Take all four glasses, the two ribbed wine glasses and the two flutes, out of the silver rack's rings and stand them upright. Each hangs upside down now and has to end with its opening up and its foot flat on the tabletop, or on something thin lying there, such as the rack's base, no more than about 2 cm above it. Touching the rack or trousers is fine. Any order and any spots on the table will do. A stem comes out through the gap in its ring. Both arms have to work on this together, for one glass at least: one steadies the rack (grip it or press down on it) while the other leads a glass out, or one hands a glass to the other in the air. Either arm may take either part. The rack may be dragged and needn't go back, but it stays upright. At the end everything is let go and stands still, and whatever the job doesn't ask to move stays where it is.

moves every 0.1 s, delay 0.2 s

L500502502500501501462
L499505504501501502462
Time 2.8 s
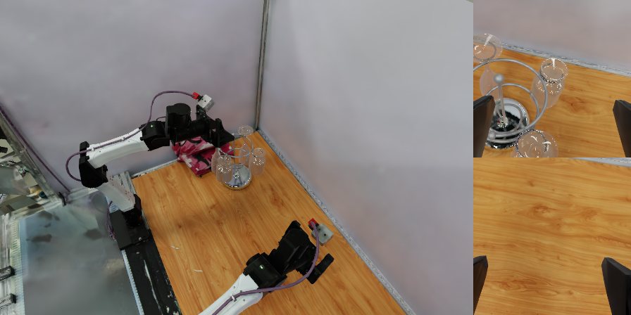C549 R558720344571550551560497420093 L491690446582519553557479420093

L497514511503504506474
L496522517504506510500
L492534526506510514500
L491540529508514517500
L492542525508516517500
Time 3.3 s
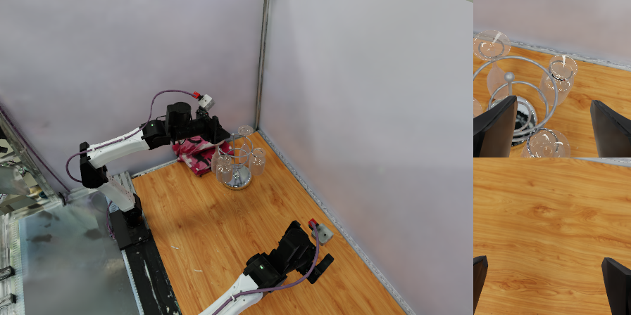C549 R558720344571550551560497420093 L489693450582522553557482420056

L494538520507517516500
L498526509506516511500
L500517503505514508500
L501509498504510504500
L502505496503508502500
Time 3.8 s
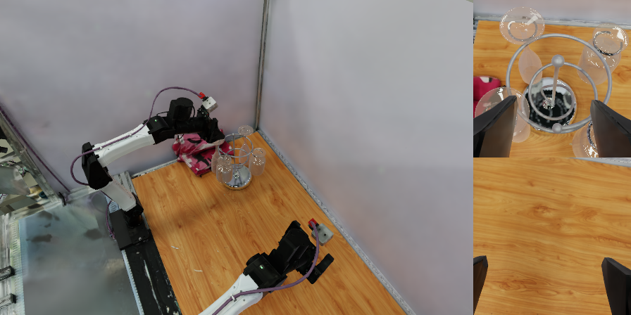C549 R558720344571550551560497420093 L485706461582534546550496414056

L502504497502505502500
L502502499502504501500
L501500500502503501500
L501500500501503501500
hold
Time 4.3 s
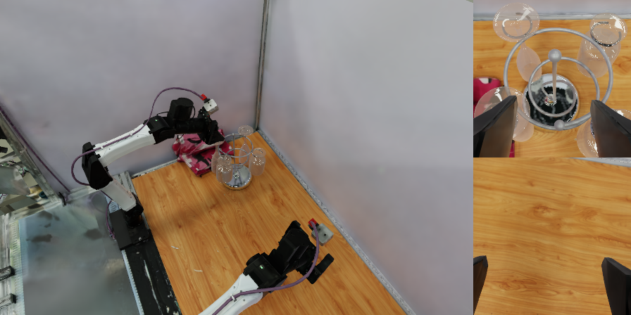C549 R558720344571550551560497420093 L485708461584535542545499411056

hold
hold
L500497500
L500496500
L500496500
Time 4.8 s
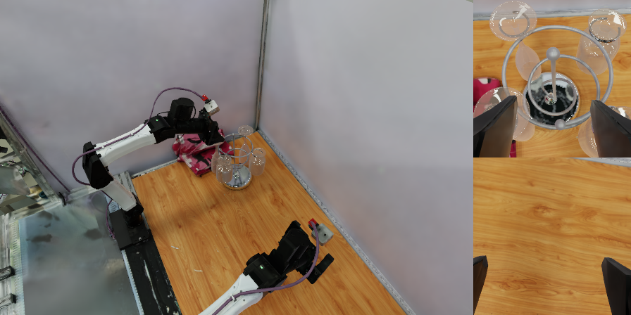C549 R558720344571550551560497420093 L486709460584536540543500410056

L502497501
L503499502
L510503506
L516507509
L522511513
L526510515502499497500
L526505514503499495500
L524500513503499495500
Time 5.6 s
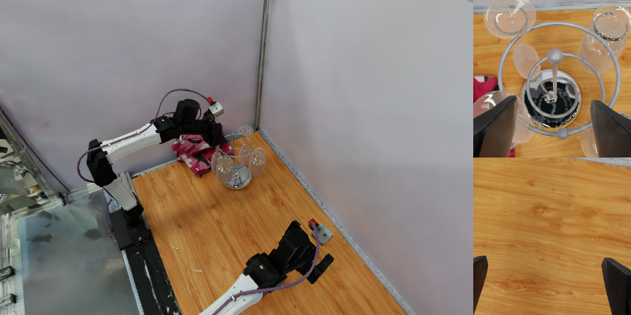C549 R558720344571550551560497420093 L489715463583540539543499410056

L522496512504499495500
L521494510503499495500
L519492508504499495500
L518491507503499495500
L514490505503499495500
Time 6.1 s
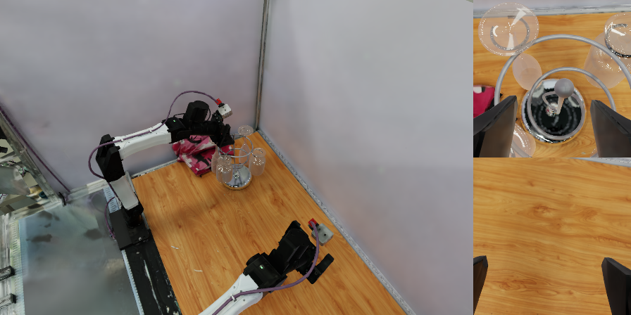C549 R558720344571550551560497420093 L496720468583540539543499410056

L512489503503499495500
L509488501503499495500
L508488500503499496500
L507489500503499496500
L507490500502499496500
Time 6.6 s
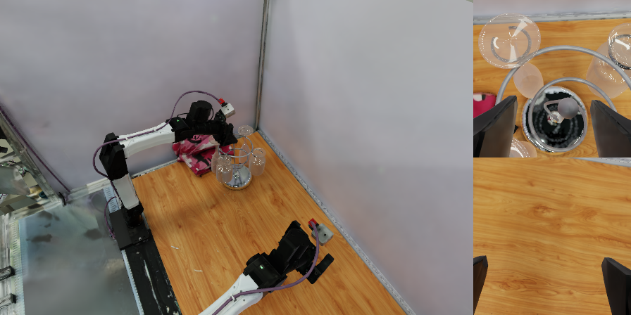C549 R558720344571550551560497420093 L498720469583539539543499410056

L506491500502499497500
L503494500
L502496501
hold
hold
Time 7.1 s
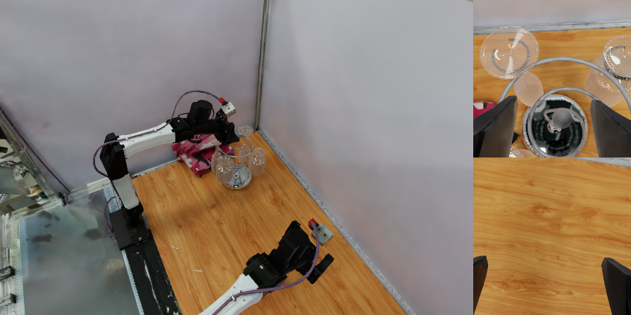C549 R558720344571550551560497420093 L500718469584536540543501410056

hold
hold
hold
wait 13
L499501499500500500460
L499501499500500500460
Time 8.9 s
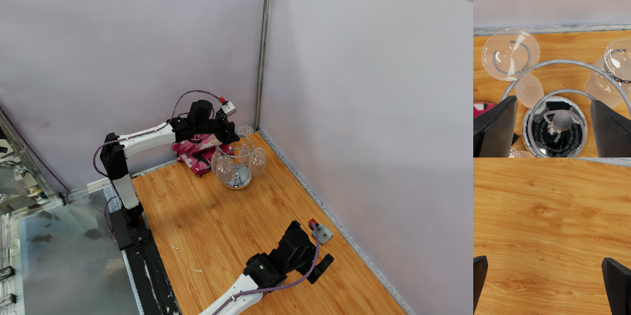C549 R558720344571550551560497420093 L500717469584535541544500410056

L499501499500500500460
L499501500500500500481
L497501503500499500488
L497501503500499500488
L498501502501499501488
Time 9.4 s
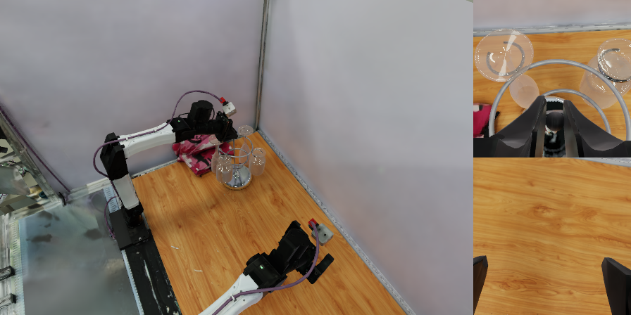C549 R558720344571550551560497420093 L501717468585535539542499409012

L499500501
L499499501
L500494502
L500489502
L501482501
L502475501
L502470495
L501465491503500497490
L498464479504502495490
L498463468504504493490
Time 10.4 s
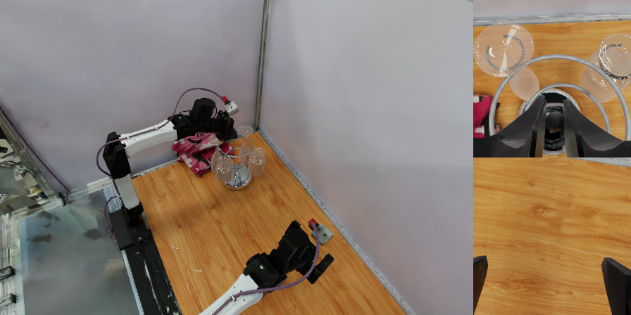C549 R558720344571550551560497420093 L500718468582542539543499410012

L496464455504506492490
L493466445503508491490
L491468439503509490490
L492470438502509489490
L493472441501508489490
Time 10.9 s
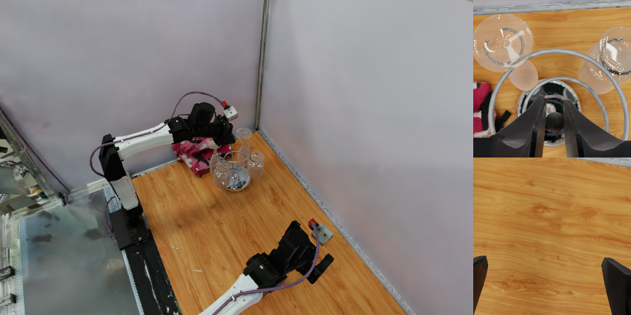C549 R558720344571550551560497420093 L498717459581544539543503410012

L494473445500507488490
L495476454500506489490
L496479461499505489490
L498484471499504489490
L499489479499503489490
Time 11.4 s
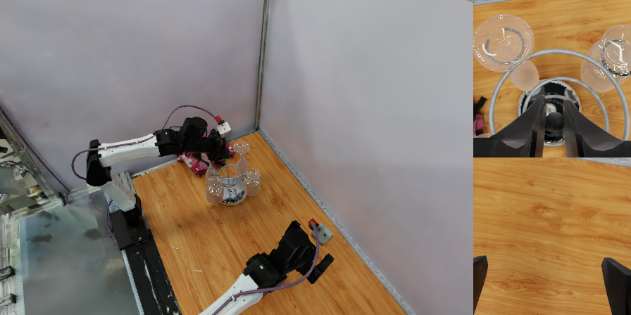C549 R558720344571550551560497420093 L494717440584544533535504406012

L501494485499502490490
L502500487498502491490
L504504488498503493490
L503508487497504495490
L503508487497504497490
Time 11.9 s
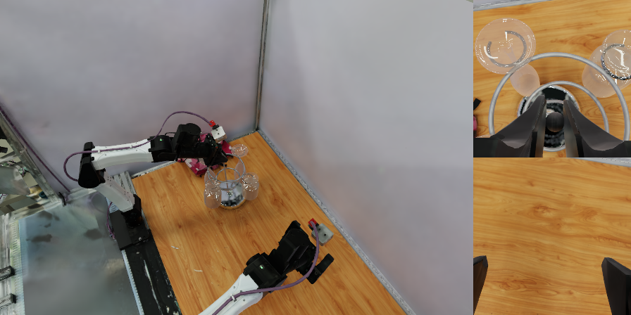C549 R558720344571550551560497420093 L492716436586537534536504407012

L502509486496505499490
L502510486496505500490
L501510486496505501490
L501510485496505501490
L500510485496505502490
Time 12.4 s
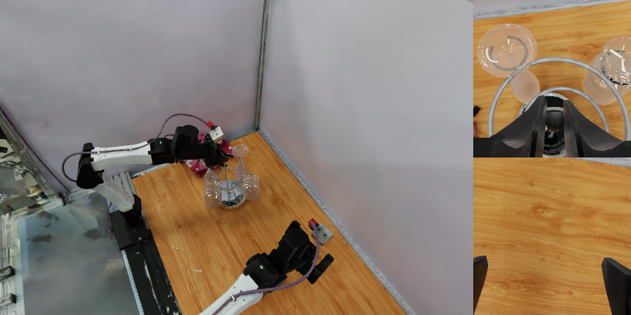C549 R558720344571550551560497420093 L492716436588533536536504407012

L500510485495505502490
L500510486496505502490
L501510487496504502490
L501510488496504502490
L501510490496503503490
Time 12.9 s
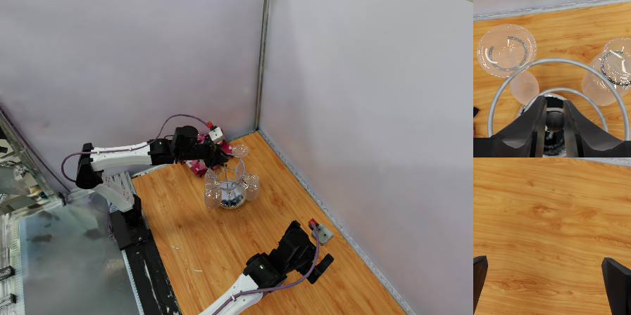C549 R558720344571550551560497420093 L492716436588532535536504407012

L500510493496503503490
L500510494496502503490
L500510494496502503490
L500510495496502503490
L500510496496502503490
L500510497496502503490
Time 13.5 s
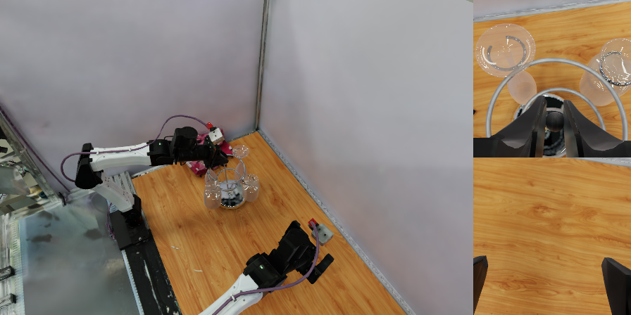C549 R558720344571550551560497420093 L492716434589532534535503406012

L501510500496502503490
L502509504497502503490
L502509509497501503490
L503509513497501503490
L504508515498500504490
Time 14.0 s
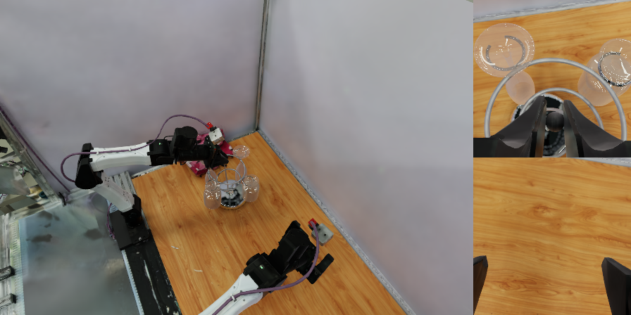C549 R558720344571550551560497420093 L493716434589532532533501406012

L504508515499500504490
L503508513500500504490
L501507512500500504490
L500507510501500504490
L500507509501499504490
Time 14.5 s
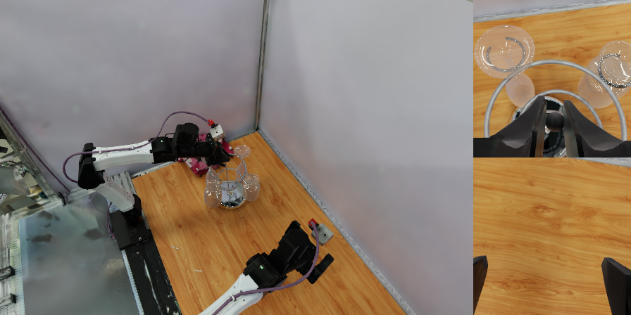C549 R558720344571550551560497420093 L494716437590532530532498405012

L500507508502499504490
L500507508502499504490
L500507508502499504490
L500506508502499504490
L499506507502499504490
L498506507502499504490
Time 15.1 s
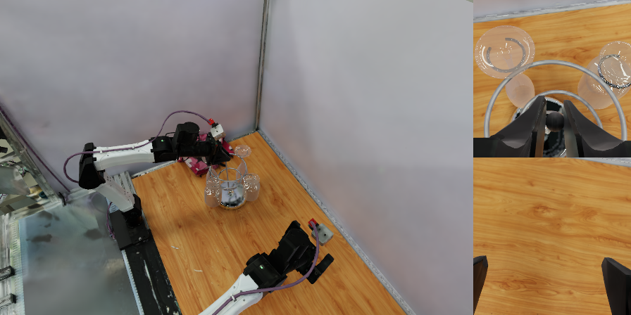C549 R558720344571550551560497420093 L494716437590532529532498405012

L498506507502499504490
L498506507502499504490
L498507507502499504540
L498506506502499504540
L498505507502498504539
L499493509504497499507
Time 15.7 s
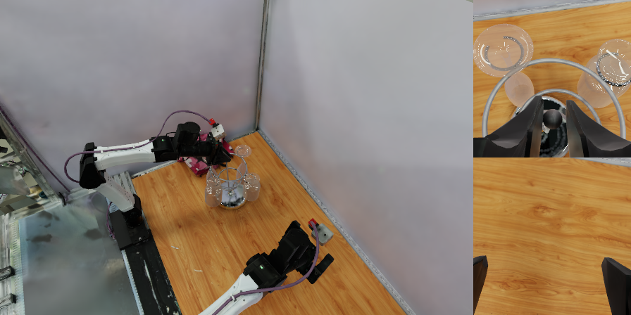C549 R558720344571550551560497420093 L494718437590535528531497405032

L501482512506496495500
L502478512506496493500
L503478511506496493500
L503479509505497493500
L501479506504498494500
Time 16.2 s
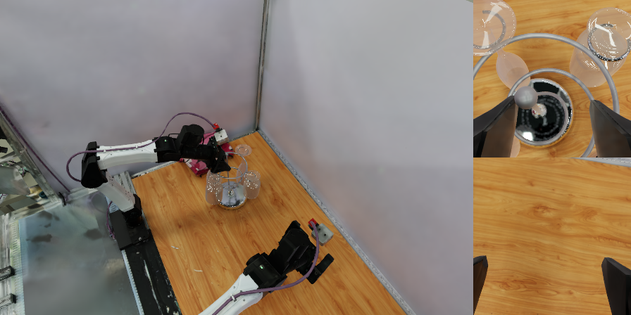C549 R558720344571550551560497420093 L493724436587542526529497404055

L499480503503499495500
L493478499501499497500
L487478495
L479480486496496502526
L473484477492494506526
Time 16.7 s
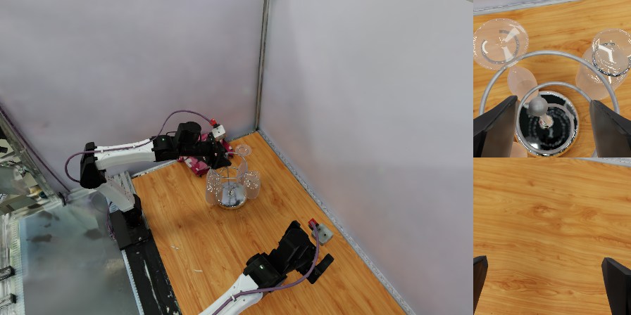C549 R558720344571550551560497420093 L493717438589535529531500405055

L468496463485488511518
L466508451480484515500
L461524446479477519500
L456534448480470522500
L457542460487465522500
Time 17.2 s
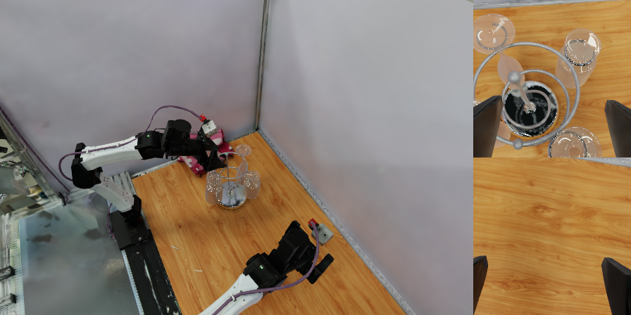C549 R558720344571550551560497420093 L486705425587538532538493408080

L460546472494462521500
L465546488502464518500
L470539498507467515500
L476526508509474510500
L481516511508480506500
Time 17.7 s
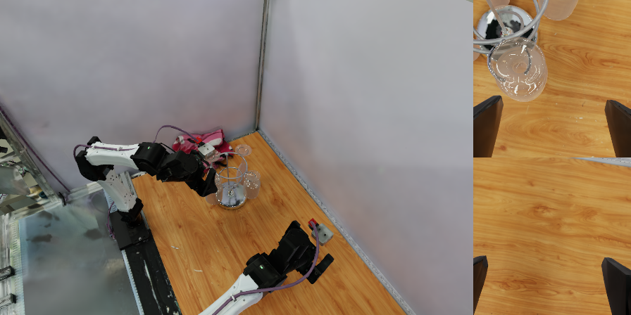C549 R558720344571550551560497420093 L477715405566558547563490423080

L484509512507487504500
L486506510505491504500
L489505507505494504500
L490506506504496505500
L491507505504497505500
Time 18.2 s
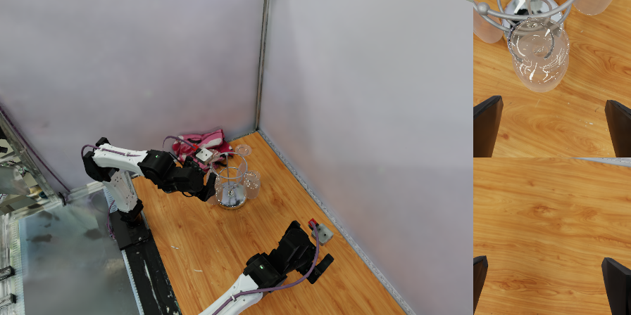C549 R558720344571550551560497420093 L474719406555558560576495435080

L492507504504497506500
L492507504504498505500
L494506503503498504500
L495503503502499503500
L496502502
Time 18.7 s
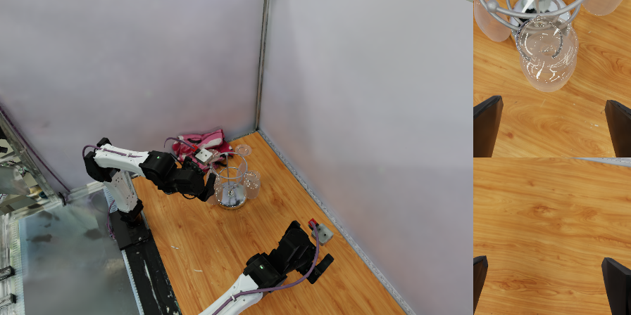C549 R558720344571550551560497420093 L473720407552558563578498437080

L498502501
hold
hold
hold
hold
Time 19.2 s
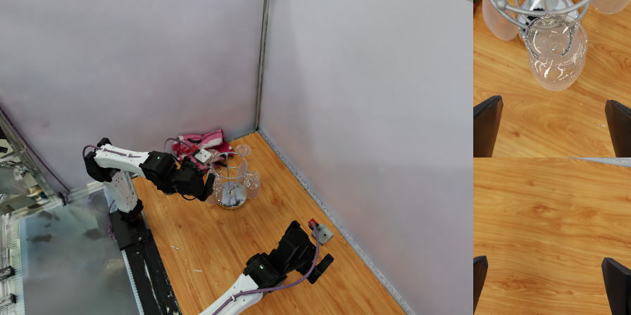C549 R558720344570550551560497420093 L472720408550558564578501438080

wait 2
L502502501
L503503503
L507506509
L511510514
L515512520
L517512521
L517510517498503498500
L516508514497504497500
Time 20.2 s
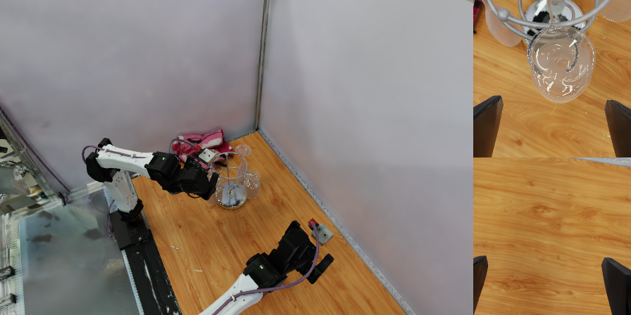C549 R558720344570550551560497420093 L474724413548558566580504440080

L515505510497505496500
L514504509497504496500
L513503507497504496500
L512502506497504497500
L510501504497504497500
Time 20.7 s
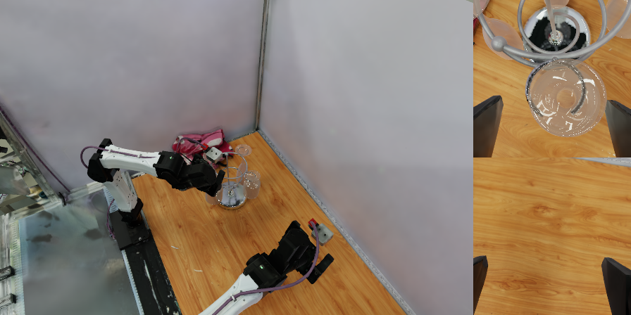C549 R558720344570550551560497420093 L478729419547558566580504440080

L508500502498503497500
L505500500498503498500
L504500499498503498500
L503499499498503498500
L503499499498503498500
